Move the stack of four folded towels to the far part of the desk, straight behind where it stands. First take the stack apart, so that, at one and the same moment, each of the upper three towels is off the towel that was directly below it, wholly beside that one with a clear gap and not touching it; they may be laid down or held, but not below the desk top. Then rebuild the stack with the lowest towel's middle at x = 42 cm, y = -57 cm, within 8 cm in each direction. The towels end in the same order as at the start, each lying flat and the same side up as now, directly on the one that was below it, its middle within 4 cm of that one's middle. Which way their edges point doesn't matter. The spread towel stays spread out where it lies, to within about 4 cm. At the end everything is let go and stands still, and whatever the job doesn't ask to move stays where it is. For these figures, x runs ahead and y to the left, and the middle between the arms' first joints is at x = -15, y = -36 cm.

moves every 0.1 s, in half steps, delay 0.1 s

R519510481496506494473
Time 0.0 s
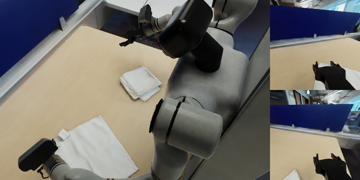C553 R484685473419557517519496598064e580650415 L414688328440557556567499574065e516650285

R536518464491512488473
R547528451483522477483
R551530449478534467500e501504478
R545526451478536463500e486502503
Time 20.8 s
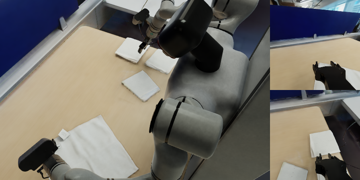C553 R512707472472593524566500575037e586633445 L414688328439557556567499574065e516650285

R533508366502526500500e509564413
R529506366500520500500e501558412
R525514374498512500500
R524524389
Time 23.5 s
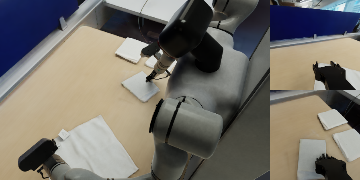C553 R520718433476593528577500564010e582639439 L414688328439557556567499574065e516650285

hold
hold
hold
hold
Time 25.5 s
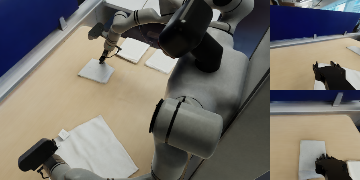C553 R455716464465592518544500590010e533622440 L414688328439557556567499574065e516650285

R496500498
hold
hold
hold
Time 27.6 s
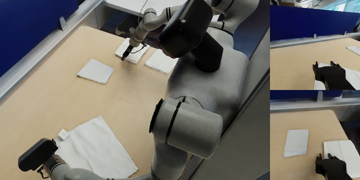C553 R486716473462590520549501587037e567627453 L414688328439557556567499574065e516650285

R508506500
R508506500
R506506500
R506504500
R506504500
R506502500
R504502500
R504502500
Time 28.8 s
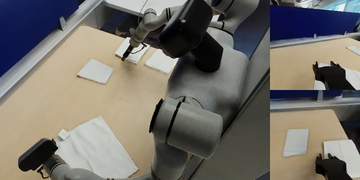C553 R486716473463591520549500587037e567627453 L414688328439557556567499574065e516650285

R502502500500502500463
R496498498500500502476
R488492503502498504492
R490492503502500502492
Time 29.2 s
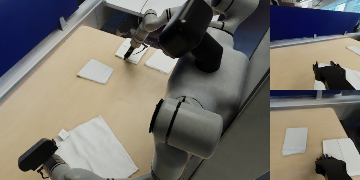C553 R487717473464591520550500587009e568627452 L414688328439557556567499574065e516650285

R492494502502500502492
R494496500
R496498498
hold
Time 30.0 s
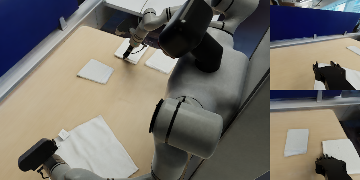C553 R484712471463591521550500587009e564625453 L414688328439557556567499574065e516650285

R434398471500496500492
R412406459500492500492
R401424453502492500492
R396460427500490502492
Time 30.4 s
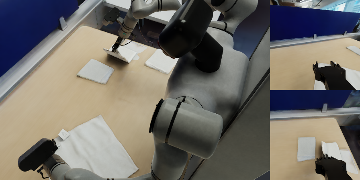C553 R469694464463591520547499588009e551620453 L414688328439557556567499574065e516650285

R399488409500488502492e405504445
R412518395500490500492e412516429
R420532388500492500492
R430548392
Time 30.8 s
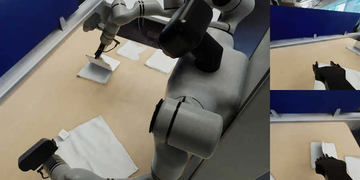C553 R450696445462591518543500590009e534620442 L414688328439557556567499574065e516650285

R435556401
R456564430
R471568451
R487556479
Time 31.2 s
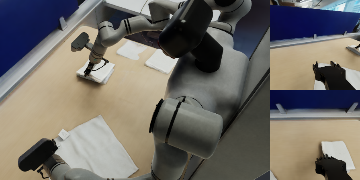C553 R441709432462591518542500591009e524622427 L414688328439557556567499574065e516650285

R493538486
R494516494
R498504496
R496498496
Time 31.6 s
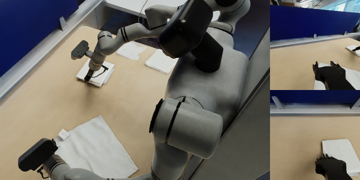C553 R440714430462591518541500591009e521623421 L414688328439557556567499574065e516650285

hold
hold
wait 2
R500494500500500500529
R500492500500500500529
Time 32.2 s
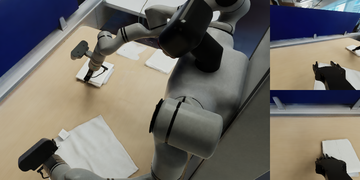C553 R440714430461591517541500591011e522623422 L414688328439557556567499574065e516650285

R521482509500502500523
R543474518500502498506
R584480534502502496500
R612486542500506494500
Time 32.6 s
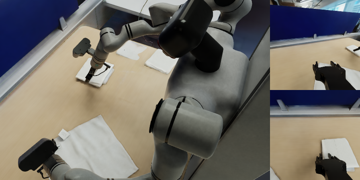C553 R445709429461591516540501591037e527625429 L414688328439557556567499574065e516650285

R631498547497508488500
R633502547497510486500
R634504541493512484500
R636506539491514482500
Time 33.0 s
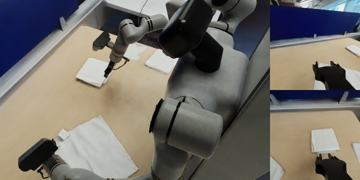C553 R473708436470594514545501589037e547629444 L414688328439557556567499574065e516650285

R634504541493514482500
R634502537493514482500
R632502537493512484500
R632502537493510484500
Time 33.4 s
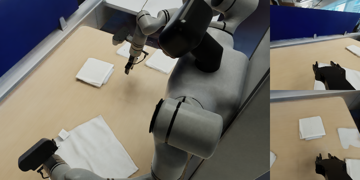C553 R499708442481598510553501585037e565629450 L414688328439557556567499574065e516650285

R634504537497508488500e611492508
R634506537500506494500e624490495
R624520531500504496500
R610528530
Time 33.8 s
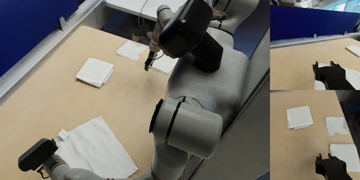C553 R524709448486599508555501583037e585627451 L414688328439557556567499574065e516650285

R571538518
R543546512
R516538503
R508528500
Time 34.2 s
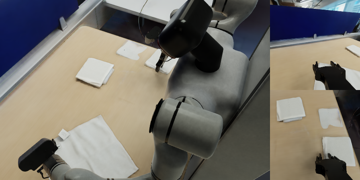C553 R534717451487599509556500583037e596625448 L414688328439557556567499574065e516650285

R502514498
R504506498
R504502498
R504502498
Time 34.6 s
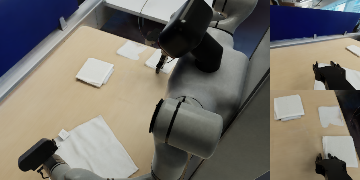C553 R534718451486599509556500583037e596626447 L414688328439557556567499574065e516650285

R504502498
R504502498
R504502498
R504502498
R504502500
R504502500
R504502500
R504502500
R504502500
R504502500500500498463
R504502500500500498463
R502500498498500500477
R498498500500500500492
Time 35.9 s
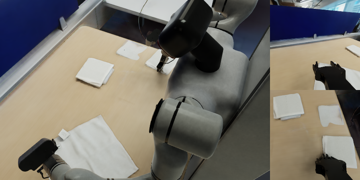C553 R534719450487599508556501583009e596626447 L414688328439557556567499574065e516650285

R500498504502502500492
R500500504502500500492
hold
hold
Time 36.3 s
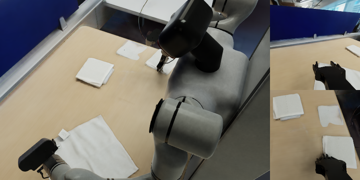C553 R534719451487599509556500583009e596626447 L414688328439557556567499574065e516650285

hold
hold
R487476483
R476450465
R457422446
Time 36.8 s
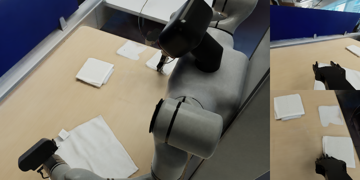C553 R532714447487599509556500583009e592627448 L414688328439557556567499574065e516650285

R454406434
R439402441
R429406454
R407426491502492506492
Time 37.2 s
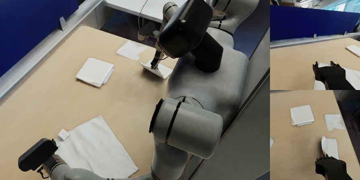C553 R521695436488599509557499582009e578627452 L414688328439557556567499574065e516650285

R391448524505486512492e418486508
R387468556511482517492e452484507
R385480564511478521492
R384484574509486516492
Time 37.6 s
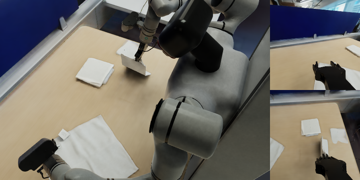C553 R498688444475596511544501590009e562624454 L414688328439557556567499574065e516650285

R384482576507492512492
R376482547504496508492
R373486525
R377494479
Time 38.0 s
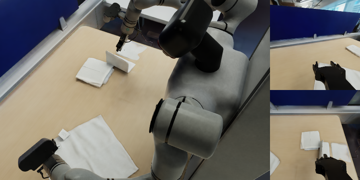C553 R474686456471595514542499591000e549619452 L414688328439557556567499574065e516650285

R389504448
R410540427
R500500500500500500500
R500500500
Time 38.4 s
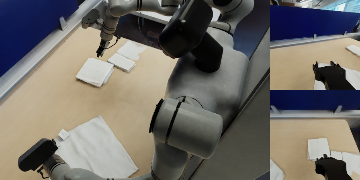C553 R460688446470595512540501592000e534617445 L414688328439557556567499574065e516650285

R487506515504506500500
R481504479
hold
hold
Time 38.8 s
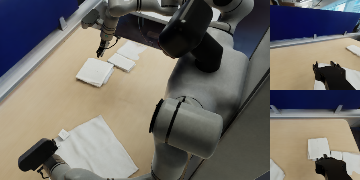C553 R458689448470594514542500591000e535617445 L414688328439557556567499574065e516650285

hold
R517510515500500500537
R534520528500500500537
R563540551500508500528
R578550564500512500509
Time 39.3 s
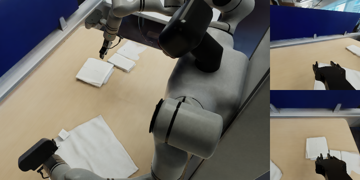C553 R464692453469594514543500590035e541620448 L414688328439557556567499574065e516650285

R592558575500516498500
R590558575500518500500
R580562564500514500500
R567560552500508500500
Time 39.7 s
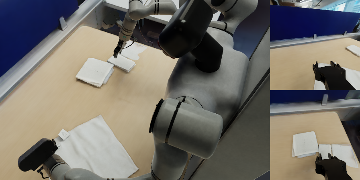C553 R481705467471594517552500585037e556626451 L414688328439557556567499574065e516650285

R544554534
R529552522
R510538505
R504526498
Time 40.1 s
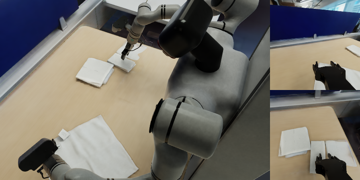C553 R487715472472594518554500584037e562629451 L414688328439557556567499574065e516650285

R500512498
R502506498
R500502500e500508492
hold
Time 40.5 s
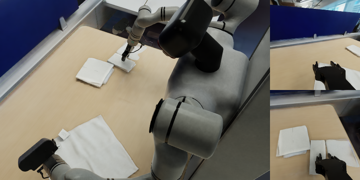C553 R487716472472594518554500584037e562630450 L414688328439557556567499574065e516650285

R504502498
R504502500
hold
hold
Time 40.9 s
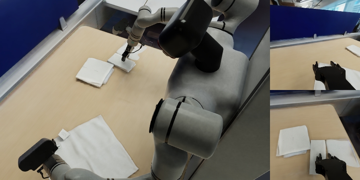C553 R487716472472594518554500584037e562630449 L414688328439557556567499574065e516650285

hold
R502500500500500500463
R502500500500500500463
R500500500500498500477
R498500500500498500491
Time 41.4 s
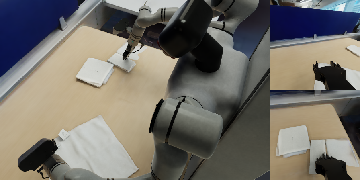C553 R487716472472594518553500585009e562631449 L414688328439557556567499574065e516650285

R498500500500500500491
R498498500500500500491
hold
hold
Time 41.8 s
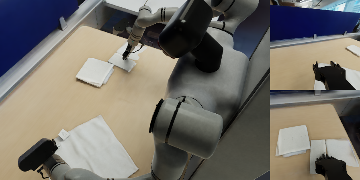C553 R487716472472594518553500585009e562630449 L414688328439557556567499574065e516650285

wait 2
R498478498
R496458496
R483432485
R479416475
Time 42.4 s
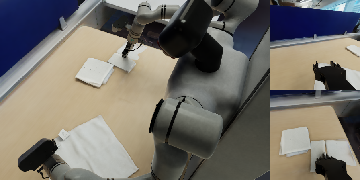C553 R486708470473595517554500584009e560628451 L414688328439557556567499574065e516650285

R466408464
R462408458
R441418451502496502492
R427430454502492504492
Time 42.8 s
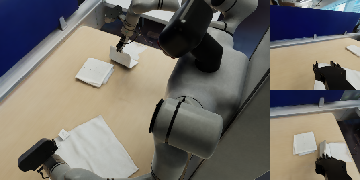C553 R478690462472594518553500585009e552623452 L414688328439557556567499574065e516650285

R407458455504488508492
R396482460505484510492e428492464
R402508457504484508492
R410524457502486508492
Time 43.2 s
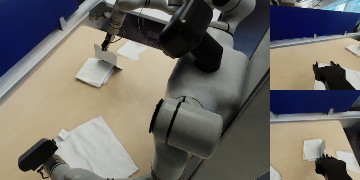C553 R458685454465592518546500589009e539620446 L414688328439557556567499574065e516650285

R431550442502490504492
R448568433
R455568416
R453556412
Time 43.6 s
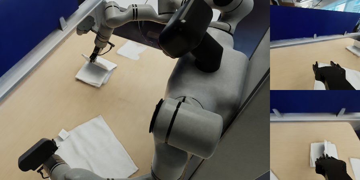C553 R447697442463591517543500590009e529622435 L414688328439557556567499574065e516650285

R462558432
R476564457
R491554482
R495538488
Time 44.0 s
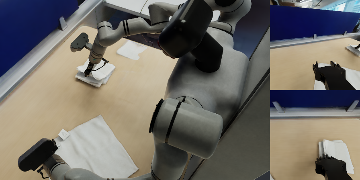C553 R441709433463591517542500591009e523623425 L414688328439557556567499574065e516650285

R498520494
R500508496
hold
hold
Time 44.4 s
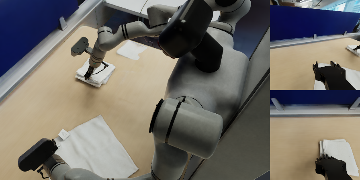C553 R441711432463591517542500591009e522623423 L414688328439557556567499574065e516650285

hold
hold
hold
hold
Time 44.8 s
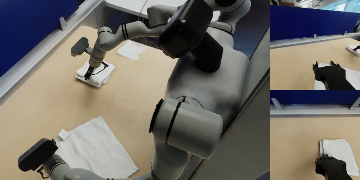C553 R441711432463591517542500591009e522623423 L414688328439557556567499574065e516650285

hold
hold
R500496500500498500529
R500492500500498500529
R515482517500500500522
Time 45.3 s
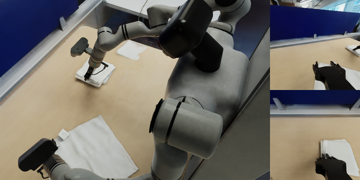C553 R440711431462591516540500592032e524624425 L414688328439557556567499574065e516650285

R532474534500502500505
R562478567
R585484588502506498500
R602496603502510494500
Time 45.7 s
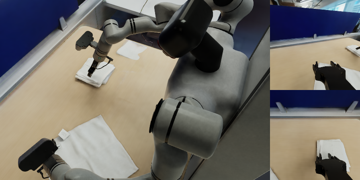C553 R448706438461591516540501592036e532627433 L414688328439557556567499574065e516650285

R602500601500508496500
R601502599498508496500
R601502599498510496500
R599506597500508496500
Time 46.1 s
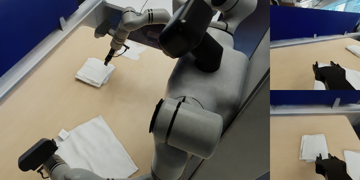C553 R469705459464592517544501590036e551629446 L414688328439557556567499574065e516650285

R599508595500506496500
R587524583500506498500
R572538570
R548548539
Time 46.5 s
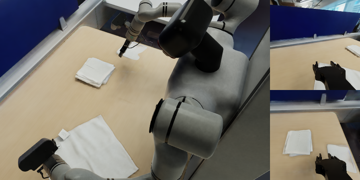C553 R486710474466592517545500589036e564629451 L414688328439557556567499574065e516650285

R525548523
R506538504
R506528500
R502512500
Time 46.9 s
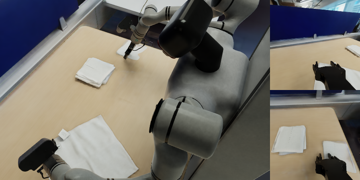C553 R489718477466592518547500589036e567630450 L414688328439557556567499574065e516650285

R504504500
hold
hold
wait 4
R500500502500500500463
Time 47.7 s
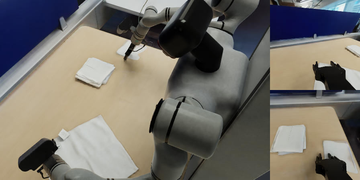C553 R489718477466592518547500588036e567631450 L414688328439557556567499574065e516650285

R500500502500500500463
R500500502500500500477
R500500500500500500492
R500500500500500500492
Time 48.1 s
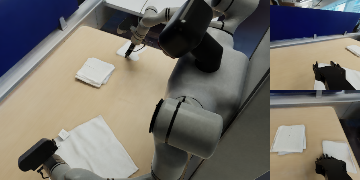C553 R489718477466593518547500588009e567631450 L414688328439557556567499574065e516650285

R500500500500500500492
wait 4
R485470491
R471442480
R446406469
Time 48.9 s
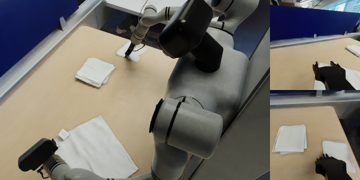C553 R487713475467593517547501588009e564629451 L414688328439557556567499574065e516650285

R436390461
R415394450502494502492
R407410439502492502492
R396436425500492502492
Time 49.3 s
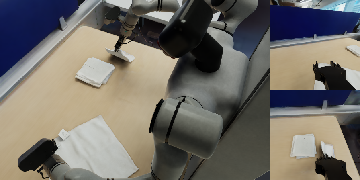C553 R472693465466593517546500589009e552623451 L414688328439557556567499574065e516650285

R389458418500490500492
R406492423500492500492
R420518428e427502438
R436548421e438516427
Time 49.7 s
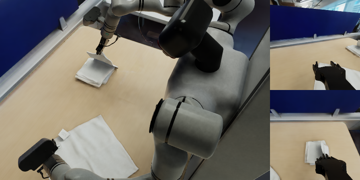C553 R453691451466593516543500590009e534619442 L414688328439557556567499574065e516650285

R437562403
R451568414
R465564436
R480550465
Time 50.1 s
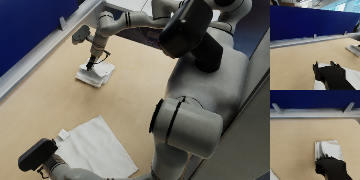C553 R443705436466593516542500591009e525622429 L414688328439557556567499574065e516650285

R489538481
R494520494
R498504494
R496496496
